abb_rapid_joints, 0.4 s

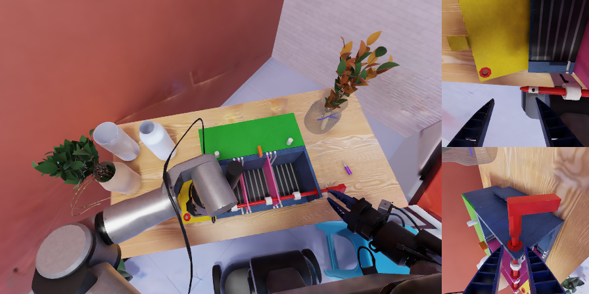R joints 51 -26 2 -142 -53 28 -25, 238 -205 163, 76 30 -58, -61 1 -79, 31. L joints -69 64 -69 -122 82 92 17, 270 205 184, -10 15 -98, -1 -99 -15, 61. Camera 199 138 895, 37 -2 -93, -19 -98 -5
T_ROB_R: MoveAbsJ [51.2,-26.5,2.5,-141.6,-52.8,28.4,-24.8], vmax, fine, tool0;
T_ROB_R: g_MoveTo 30.9;
T_ROB_L: MoveAbsJ [-69.4,64.4,-69.2,-121.8,82.0,92.3,16.9], vmax, fine, tool0;
T_ROB_L: g_MoveTo 61.5;

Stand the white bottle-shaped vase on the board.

T_ROB_R: g_MoveTo 31.9;
T_ROB_L: MoveAbsJ [-69.3,70.1,-66.0,-100.6,61.3,72.9,20.2], vmax, fine, tool0;
T_ROB_L: g_MoveTo 62.3;
